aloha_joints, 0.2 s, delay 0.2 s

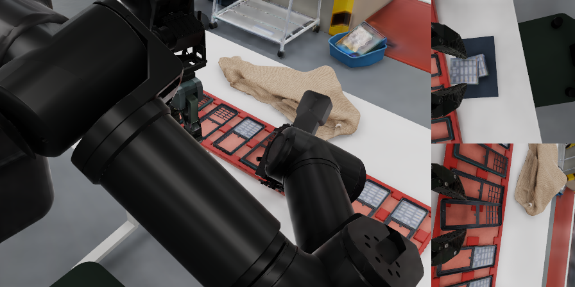R joints -17 -60 41 -116 -81 32 -43, 465 -246 41, 65 6 -76, 14 -99 4, 54. L joints -90 23 -113 -100 -18 -20 -65, 350 9 69, -1 0 -100, 19 98 0, 47. Camera -182 -559 763, 55 49 -67, 67 -75 0
[-1.575, 0.399, -1.980, -1.743, -0.317, -0.341, -1.137, 0.49, -0.297, -1.044, 0.717, -2.022, -1.408, 0.565, -0.742, 0.56]

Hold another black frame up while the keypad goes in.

[-1.627, 0.370, -1.987, -1.668, -0.372, -0.577, -1.071, 0.45, -0.518, -1.021, 0.779, -2.018, -1.420, 0.898, -0.588, 0.42]
